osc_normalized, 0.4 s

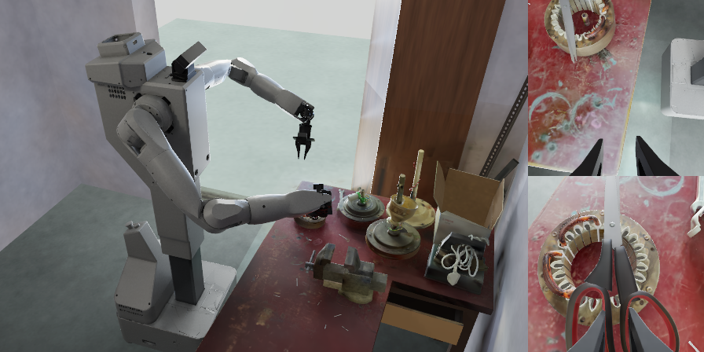R 628 76 104, -20 61 -77, 95 32 1, 18. L 489 356 188, 5 -61 -79, -100 -9 0, 25. Base. Camera 869 -1494 1365, -24 79 -56, 96 29 0

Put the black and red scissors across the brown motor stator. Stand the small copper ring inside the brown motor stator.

[-0.002, 0.018, -0.013, -0.004, 0.002, 0.010, 0.90, 0.000, 0.000, 0.000, 0.000, 0.000, 0.000, 0.43, 0.000, 0.000, 0.000]
